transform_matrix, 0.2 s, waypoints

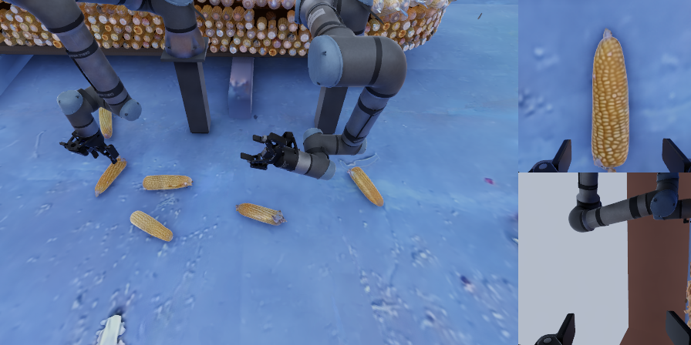R -456 59 366, -5 90 44, -2 43 -90, 88. L -293 649 97, 0 0 -100, 34 94 0, 88. Camera -1083 25 1047, 61 -1 -79, 0 -100 1
right matrix: 0.999 -0.018 -0.046 -0.456 0.050 0.435 0.899 0.059 0.004 -0.900 0.435 0.366; gripper: 0.088
left matrix: -0.941 0.339 -0.003 -0.293 0.339 0.941 0.002 0.649 0.004 0.001 -1.000 0.097; gripper: 0.088

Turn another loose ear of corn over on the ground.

right matrix: 0.999 -0.018 -0.047 -0.456 0.050 0.434 0.899 0.059 0.004 -0.901 0.434 0.367
left matrix: -0.940 0.341 -0.004 -0.292 0.341 0.940 0.003 0.649 0.005 0.001 -1.000 0.082; gripper: 0.087
